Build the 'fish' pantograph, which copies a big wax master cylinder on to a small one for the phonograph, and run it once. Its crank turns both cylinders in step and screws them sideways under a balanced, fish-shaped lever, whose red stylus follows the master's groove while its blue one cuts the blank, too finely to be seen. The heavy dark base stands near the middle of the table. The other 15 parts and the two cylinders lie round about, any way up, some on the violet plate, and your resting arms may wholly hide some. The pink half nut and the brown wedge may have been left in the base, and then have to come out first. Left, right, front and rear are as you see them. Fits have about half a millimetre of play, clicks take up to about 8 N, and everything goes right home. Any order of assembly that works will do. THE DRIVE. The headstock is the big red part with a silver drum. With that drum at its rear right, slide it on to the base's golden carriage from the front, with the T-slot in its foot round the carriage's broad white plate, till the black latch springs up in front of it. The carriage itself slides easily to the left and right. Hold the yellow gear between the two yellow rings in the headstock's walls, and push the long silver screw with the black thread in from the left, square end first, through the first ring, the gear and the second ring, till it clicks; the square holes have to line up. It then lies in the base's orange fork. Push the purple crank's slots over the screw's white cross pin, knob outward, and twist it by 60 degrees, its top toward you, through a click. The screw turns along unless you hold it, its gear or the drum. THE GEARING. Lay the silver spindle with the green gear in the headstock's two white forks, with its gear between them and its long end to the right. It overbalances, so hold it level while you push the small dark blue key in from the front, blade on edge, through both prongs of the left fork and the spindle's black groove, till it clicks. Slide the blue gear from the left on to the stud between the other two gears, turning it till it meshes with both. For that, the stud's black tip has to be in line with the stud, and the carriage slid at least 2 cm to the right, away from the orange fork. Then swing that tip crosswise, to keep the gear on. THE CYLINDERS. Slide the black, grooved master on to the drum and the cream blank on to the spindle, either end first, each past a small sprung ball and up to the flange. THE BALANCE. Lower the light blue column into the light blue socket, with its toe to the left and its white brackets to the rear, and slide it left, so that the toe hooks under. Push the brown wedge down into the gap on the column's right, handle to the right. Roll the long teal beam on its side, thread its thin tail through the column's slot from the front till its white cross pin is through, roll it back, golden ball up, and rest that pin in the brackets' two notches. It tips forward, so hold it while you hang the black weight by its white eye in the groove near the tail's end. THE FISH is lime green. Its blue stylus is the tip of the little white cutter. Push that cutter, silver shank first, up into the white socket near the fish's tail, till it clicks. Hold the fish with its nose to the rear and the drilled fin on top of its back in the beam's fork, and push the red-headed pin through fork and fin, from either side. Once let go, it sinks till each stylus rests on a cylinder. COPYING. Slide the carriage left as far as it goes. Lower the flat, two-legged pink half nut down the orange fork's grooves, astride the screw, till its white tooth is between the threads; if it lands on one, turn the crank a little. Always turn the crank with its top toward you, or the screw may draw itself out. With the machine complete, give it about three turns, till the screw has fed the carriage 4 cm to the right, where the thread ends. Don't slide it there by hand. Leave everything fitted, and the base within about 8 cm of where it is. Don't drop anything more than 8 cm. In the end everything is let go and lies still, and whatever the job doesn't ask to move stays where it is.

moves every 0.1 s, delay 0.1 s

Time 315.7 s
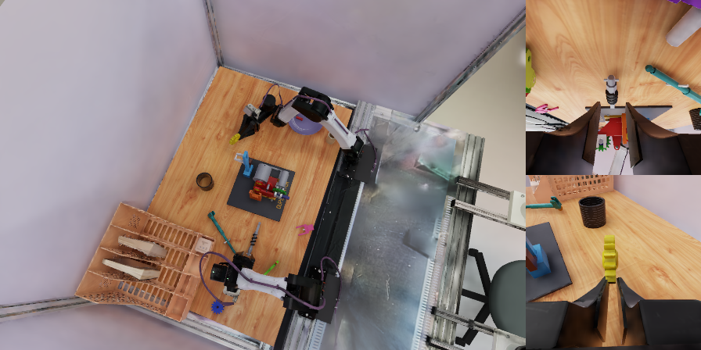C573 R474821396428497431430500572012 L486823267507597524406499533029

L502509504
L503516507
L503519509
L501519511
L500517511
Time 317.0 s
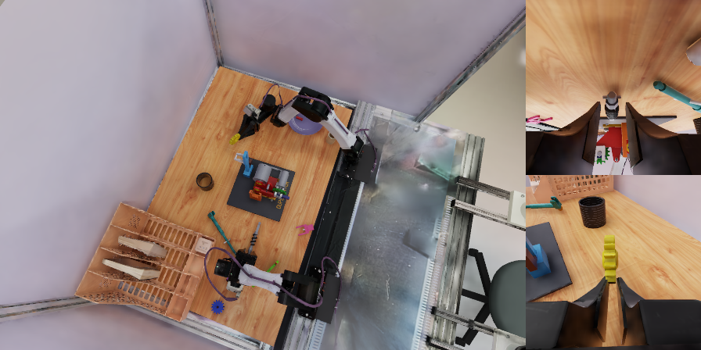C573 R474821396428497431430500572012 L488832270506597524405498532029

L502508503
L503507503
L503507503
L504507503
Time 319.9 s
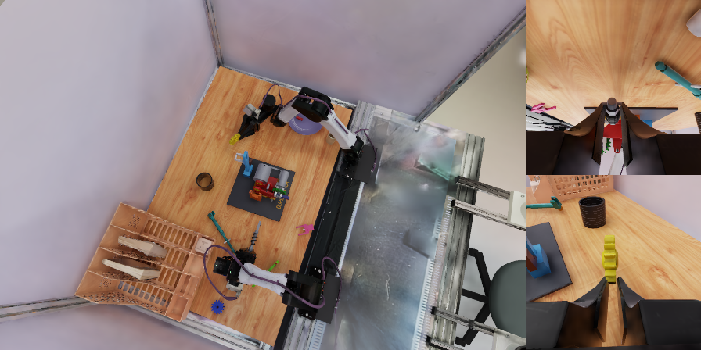C573 R474821396428497431430500572012 L489825271508597524405500532016

hold
L500502499
L500502500
L500502500
L500502500
L500502500
L500502500
L500502500
L500502500
hold
R488491497497502496490 L495497512
R476482495493503492490 L490492525
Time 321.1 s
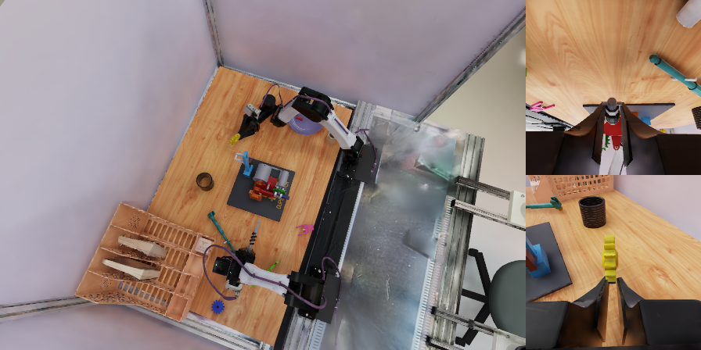C573 R474821396428497431430500572012 L488823271507597524405499532016

R466474494491505489490 L486488535499499499490
R460463491489506487490 L487488536
R461459489488508485490 L492490531499497497490
R464457490488508485490 L495493526498497496490
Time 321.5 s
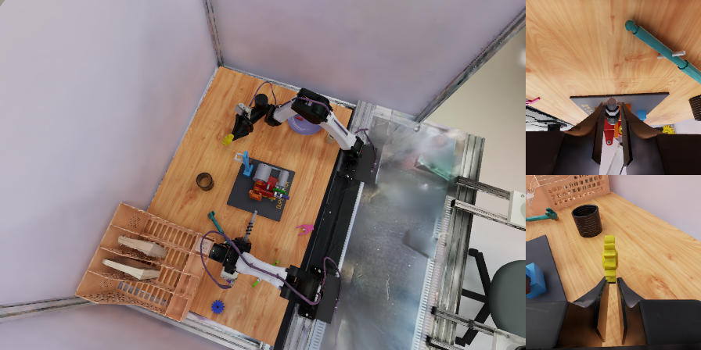C573 R466818393426499432433512573012 L484819282506597525406497534016

R466453489488509485490 L497494523498497496490
R469452487488509484490 L498495522498497497490
R472453486488509484490 L499496520498498498490
R477451481489509484490 L500498512498498498490
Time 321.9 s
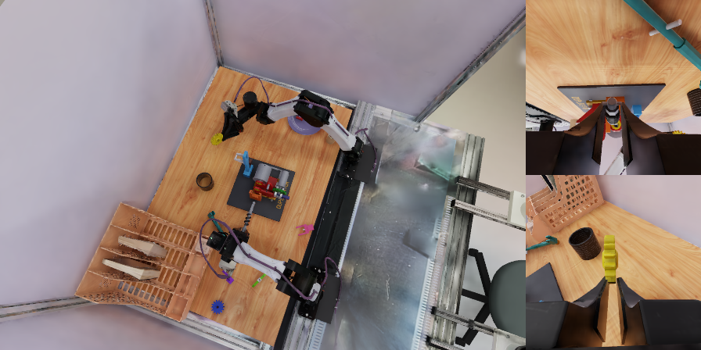C573 R456808389422504437441529575012 L482817291507597525406498533016

R481449478489509484490 L499500505498498498490
R485448477490509484490 L500502499498498498490
R489448472491508484490 L500502497
R493450469492507484490 L499502498
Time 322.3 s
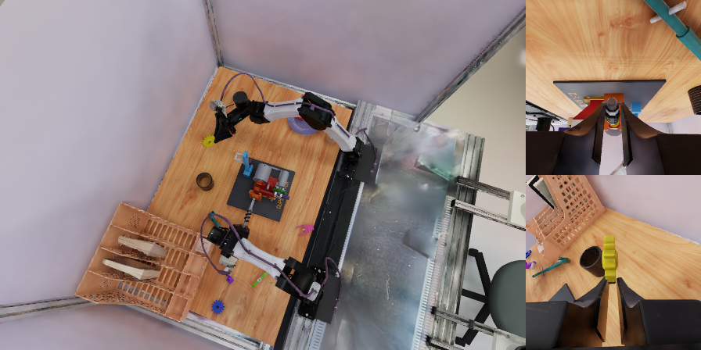C573 R450799382419511442452545575012 L483816293508597524405499532016

R497453465492506484490 L498502498
R499462474494505488490 L498502498
R504466471495504488490 L498501498
R507467469496503488490 L499501498
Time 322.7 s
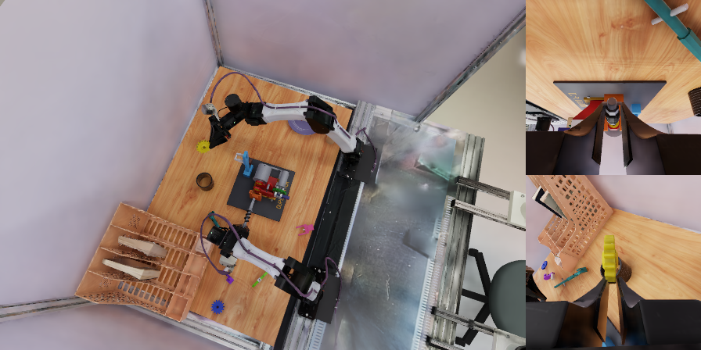C573 R448790372420520444462556574012 L483816293509597524405501532016

R509464462496502487490
R508462468497501492490
R513460466498501493490
R518462467498501492490
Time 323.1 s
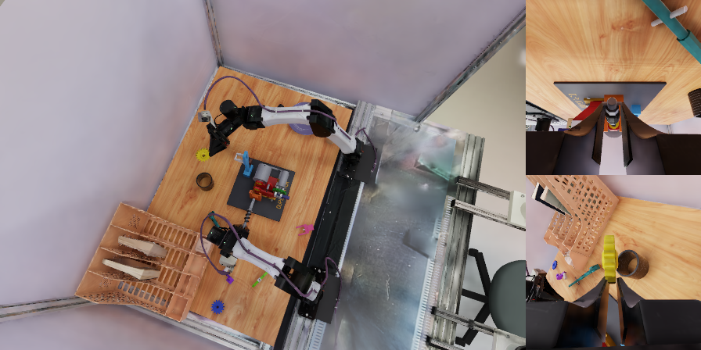C573 R449788362423530444472563573012 L482817293508597523405501532016

R520461463498502490490
R516462471499501494490
R520461469499501494490
R525464469500501493490
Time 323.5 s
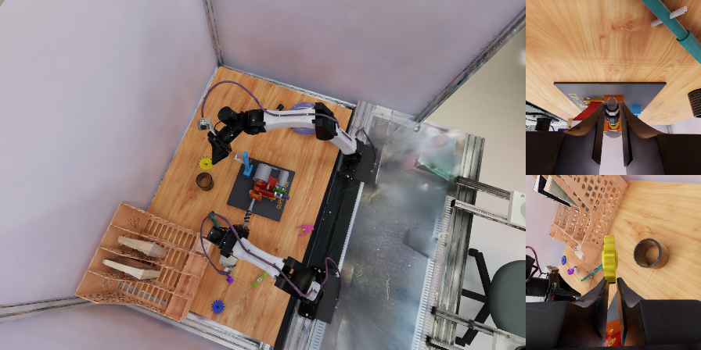C573 R453784352427538444479566572012 L482817293508597523405501532016

R529463467500501491490
R523464473500501494490
R527462473500500494490
R530465475501501493490
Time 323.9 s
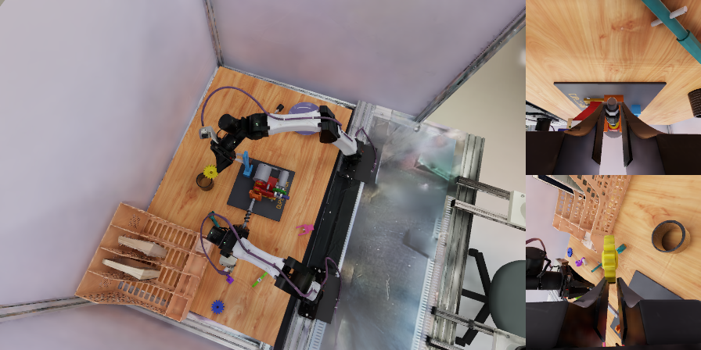C573 R459780342431547444486567573012 L482817293508597523405501532016

R536466473502501491490
R530467478501501494490
R534466477501501494490
R537467479502501494490
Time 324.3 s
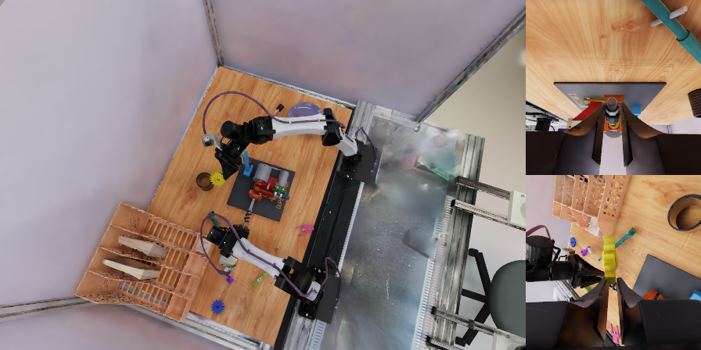C573 R467776335437555445492566575012 L482817293508597523405501532016

R541467478503501492490
R534469482502501495490
R538470483502501495490
R542474487503501493490
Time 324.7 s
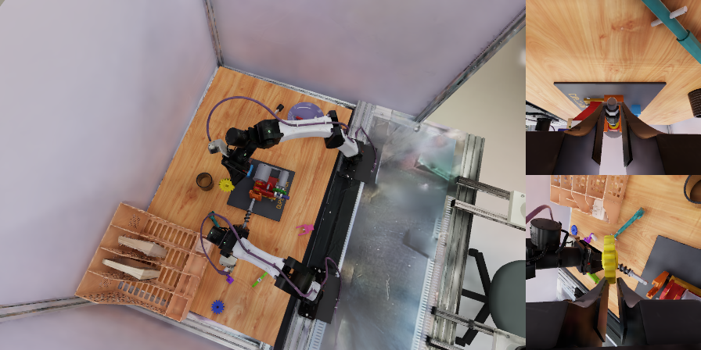C573 R476772328443562446498564577012 L482817293508597523405501532016

R547473487504502492490
R538474489503501495490
R540484493507503492490
R542494498511504489490
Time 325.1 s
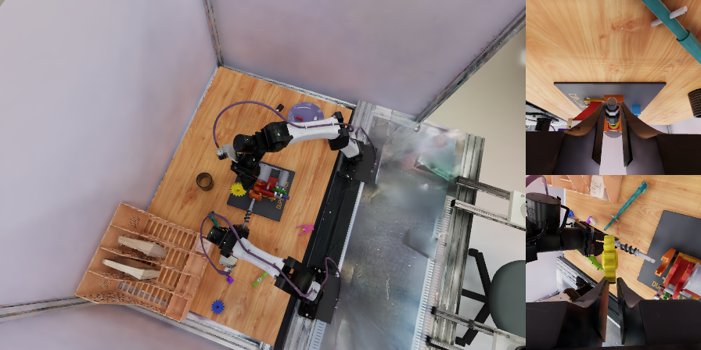C573 R487769323449570450503560580012 L482817293508597523405501532016

R533496502510505491490
R525511506513506489490
R516525512515508488490
R509522513513508490490
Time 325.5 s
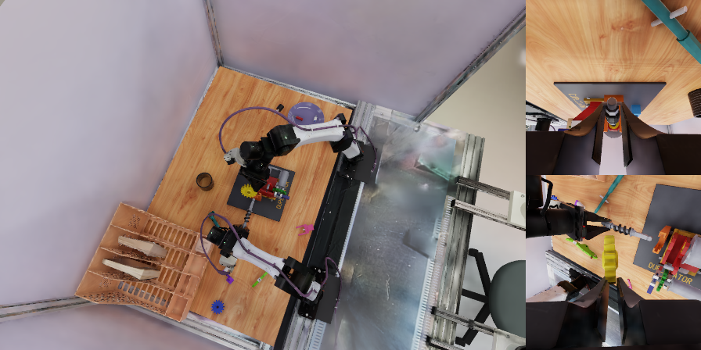C573 R496770323455579459510551586012 L482817293508597523405501532016

R505533515515508489490
R504540517517508488490
R503533515515506490490
R505535517516506490490
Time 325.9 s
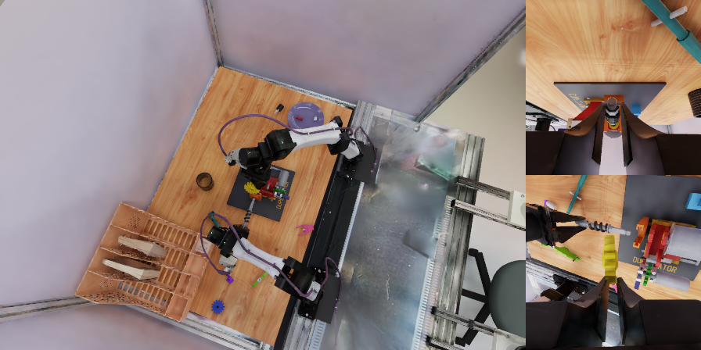C573 R497779327461588473520537591012 L482817293508597523405501532016

R506534518516506490490
R507530517516505491490
R508530517516505490490
R509530515515504490490
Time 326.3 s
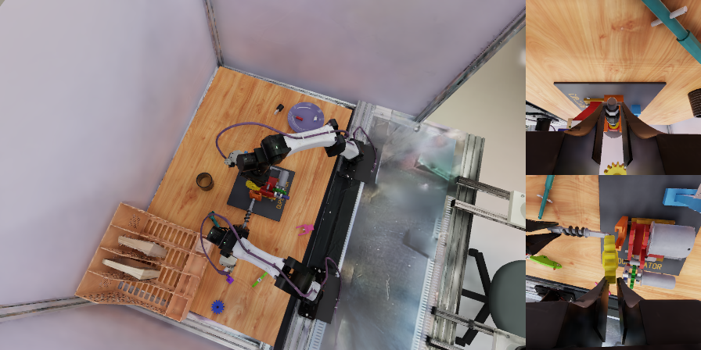C573 R498786331467593486526523594012 L482817293508597523405501532016

R508526514513504491490
R508520513511503493490
R507515510509503495490
R507515509508502494490
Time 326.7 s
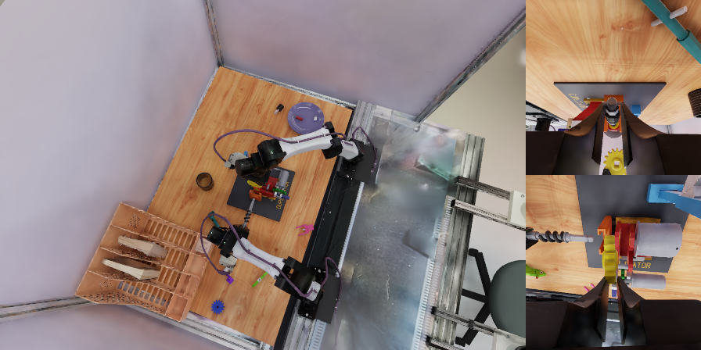C573 R499792335472596496529512595012 L482817293508597523405501532016

R507515508508502494490
R508515508508502494490
R507515508509502494490
R507514508508502494490
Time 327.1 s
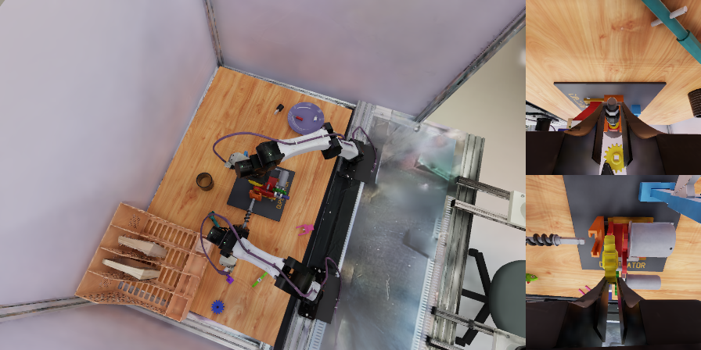C573 R500794336474597501530507595012 L482817293508597523405501532016

R507513507507502495490
R506510505506502496490
R505507504505501497490
R505506503504501497490
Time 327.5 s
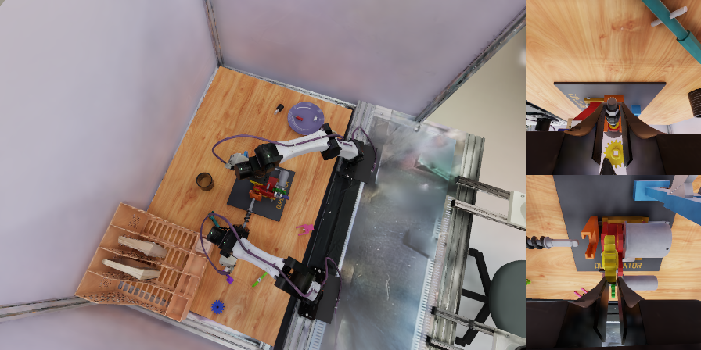C573 R500796337476597505530503595012 L482817293508597523405501532016

R505506503503501497490
R505506503503501497490
R505506503503501497490
R504505502503501497490
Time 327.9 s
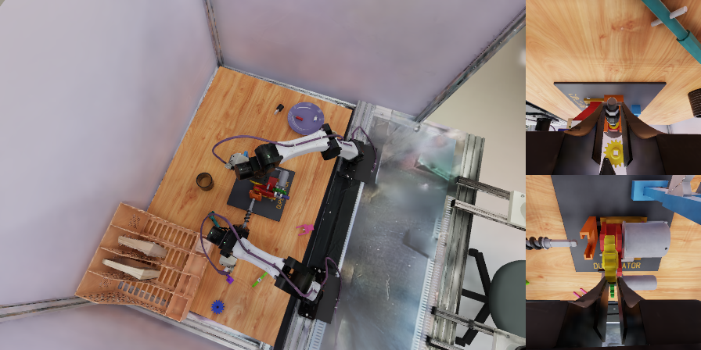C573 R501796338477597506530502595012 L482817293508597523405501532016

R503504502
R501503501
hold
R499496500
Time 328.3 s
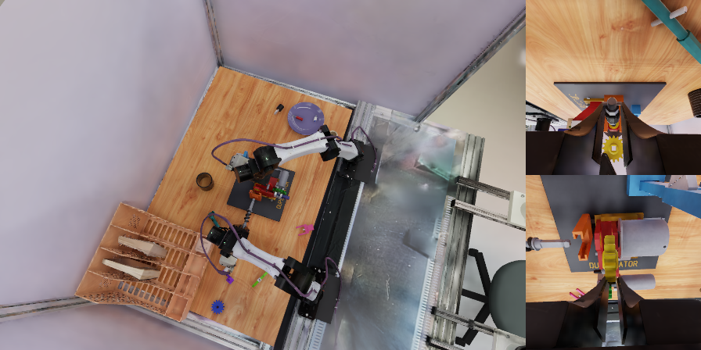C573 R502798338480598509531498595012 L482817293508597523405501532016

R498496500
R498496499
R498496499
R498496500
R498496500
R499497500
R500498500
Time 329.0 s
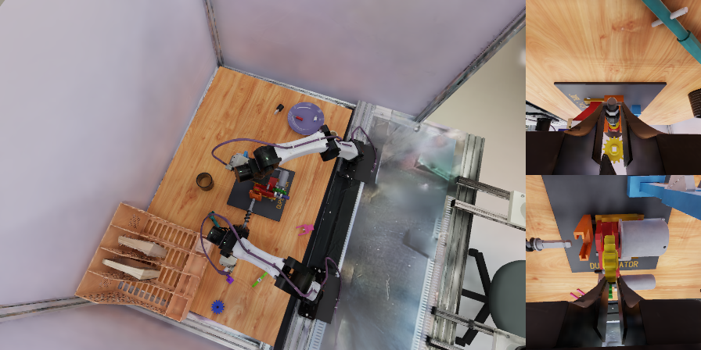C573 R502798338479597509531498595012 L483817293509597523405501532016

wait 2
R501501499499500500490
R501504497498500500490
R501504497
R501505497
R500503497
R500503497497500502490
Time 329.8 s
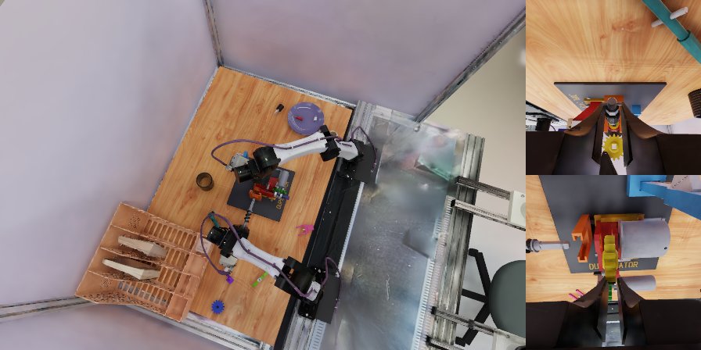C573 R502799338481598509531497595012 L483817293509597523405501532016

R500502497497500502490
R499498496497500503490
R499497496497500502490
R499497497497500502490
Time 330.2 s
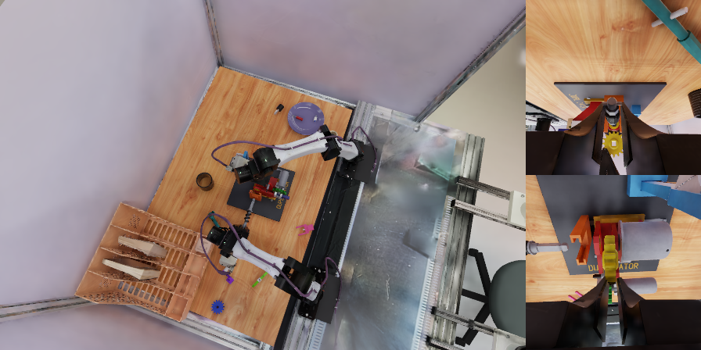C573 R502801338481598509531498595012 L483817293509597523405501532016

R500497497497500502490
R501497497
R501497497
R500497497
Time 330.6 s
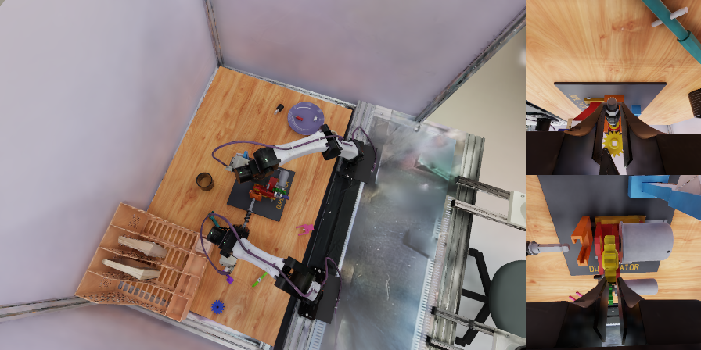C573 R502801338480598508531498595012 L483817293509597523405501532016

R500497497
R500499499
hold
hold
